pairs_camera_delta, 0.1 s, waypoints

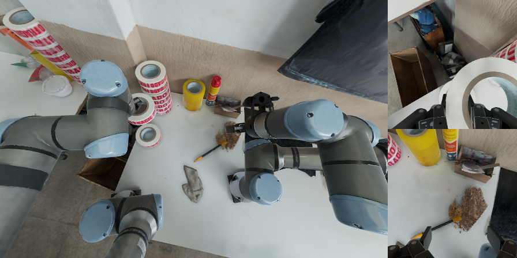R 191 -4 537, -11 5 99, 99 -11 12, 87. L -279 -56 539, -33 14 93, 66 -68 33, 34. Camera 751, 7 -38 -92

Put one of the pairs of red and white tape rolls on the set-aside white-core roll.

R: position x=+0 y=+0 z=-1 rotation rx=+0.4 ry=+0.0 rz=+0.1 grip=-1 | L: position x=-15 y=+74 z=+94 rotation rx=+0.1 ry=+0.0 rz=-0.2 grip=-34
